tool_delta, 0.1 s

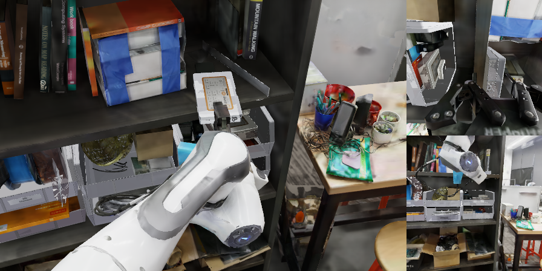R 31 620 756, -11 1 99, -1 -100 1, 55. Camera 1013, 0 67 74, 100 0 0

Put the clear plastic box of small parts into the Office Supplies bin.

R500501497499500501460
